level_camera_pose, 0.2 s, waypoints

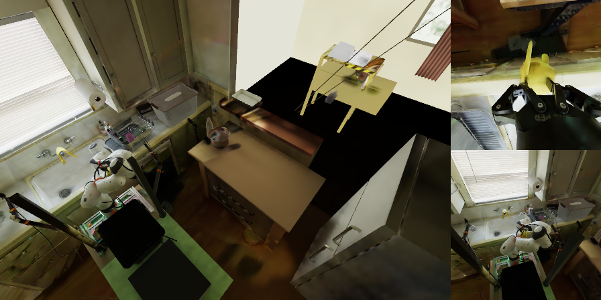R -1072 1620 1112, 2 100 1, -72 2 -69, 49. Camera 1649, 0 77 64, 100 0 0
R232905528502600501428502431049

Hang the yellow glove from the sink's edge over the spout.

R232904528502600500428501431024
